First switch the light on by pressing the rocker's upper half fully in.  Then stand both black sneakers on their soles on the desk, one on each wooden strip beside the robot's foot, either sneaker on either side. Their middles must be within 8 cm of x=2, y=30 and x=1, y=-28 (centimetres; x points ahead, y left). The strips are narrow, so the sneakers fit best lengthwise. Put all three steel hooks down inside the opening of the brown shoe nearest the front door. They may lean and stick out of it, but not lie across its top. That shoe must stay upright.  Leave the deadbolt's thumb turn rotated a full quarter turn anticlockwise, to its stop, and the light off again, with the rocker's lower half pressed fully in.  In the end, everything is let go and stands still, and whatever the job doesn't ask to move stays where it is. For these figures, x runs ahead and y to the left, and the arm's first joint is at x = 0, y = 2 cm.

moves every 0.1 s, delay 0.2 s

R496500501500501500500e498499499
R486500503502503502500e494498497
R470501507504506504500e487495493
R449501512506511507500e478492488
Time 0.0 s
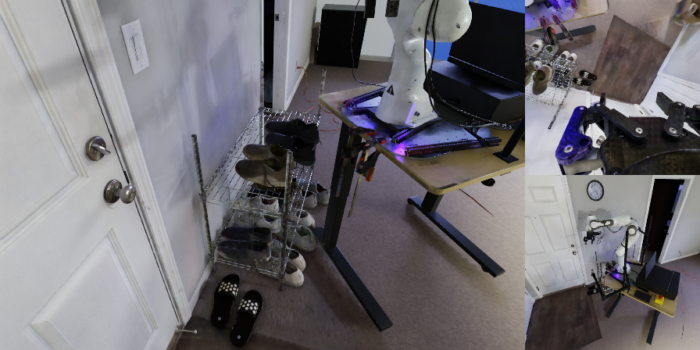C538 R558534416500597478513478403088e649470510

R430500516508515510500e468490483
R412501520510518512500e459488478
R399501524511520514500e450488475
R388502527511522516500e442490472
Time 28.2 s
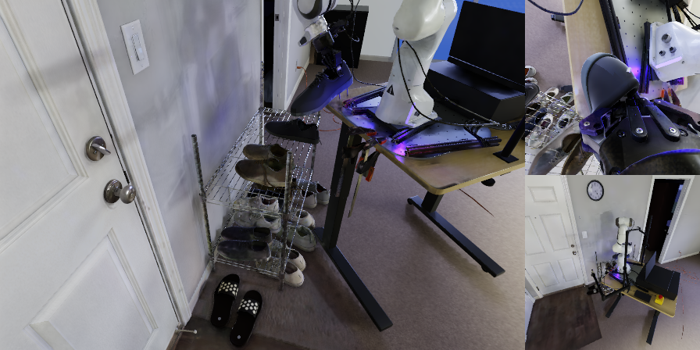C538 R583613557549579463522447418005e602471523

R535496510501498504495
R537497511501498504495
R542497513501497503495
R537497510501498502495
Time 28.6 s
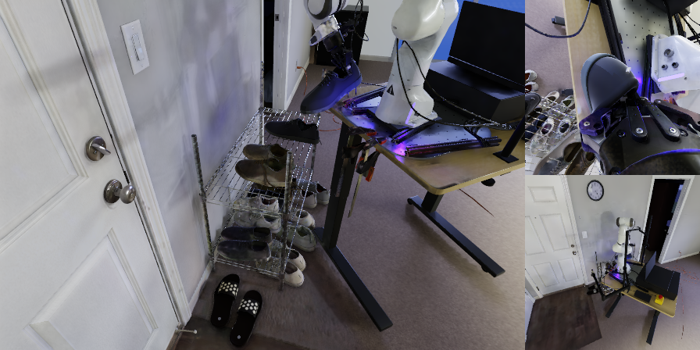C538 R592614561549579463522447418005e605470523

R535498509
R530499508
R526499507
R523498506
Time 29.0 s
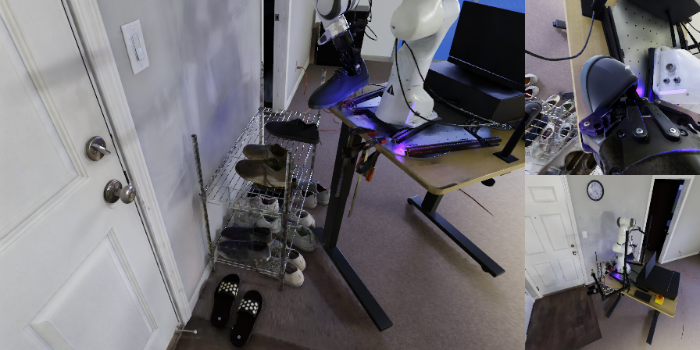C538 R602614565548579463523447418006e608470523

R519498505
R516498504501498502495
R514498503501498502495
R512498503501498502495
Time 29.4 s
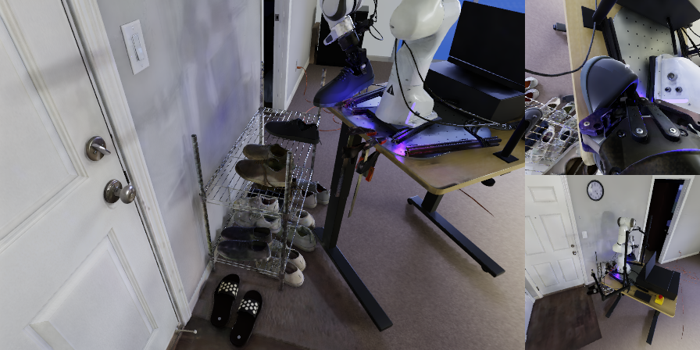C538 R608615567549579463522447418006e609470524

R512498503501498502495
R513498503
R511498502
R508498501
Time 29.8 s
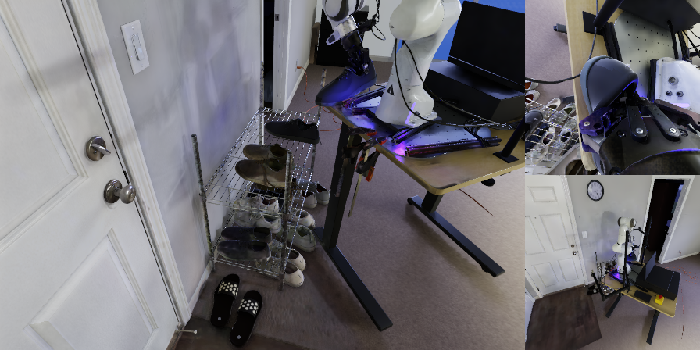C538 R611615569549579463523448418006e610470524

R506497500
R504497499
R504497499
R504497499
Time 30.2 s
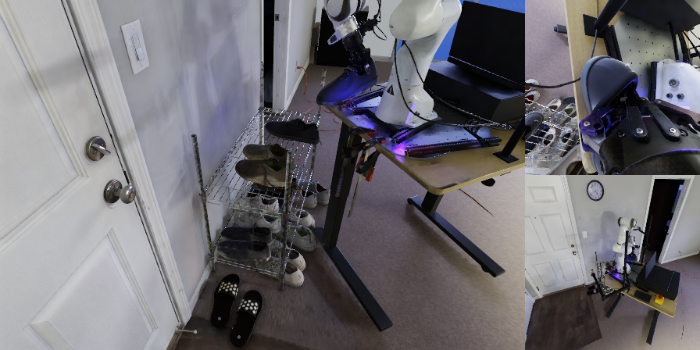C538 R612615569548579463523448418005e610469524

R504497499
R502497498
R500497498
R499497498
R498498498
